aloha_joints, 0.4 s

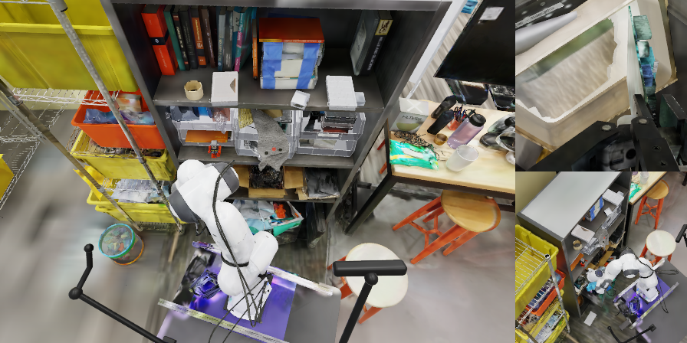R joints 67 20 -14 -142 16 194 45, 398 441 -13, 41 34 -85, 2 92 38, 15. Camera -240 -116 1232, 52 17 -84, 32 -95 0
[1.163, 0.341, -0.237, -2.484, 0.281, 3.392, 0.784, 0.17]

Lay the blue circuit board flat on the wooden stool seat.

[1.302, 0.134, -0.427, -2.575, 0.317, 3.114, 0.777, 0.00]
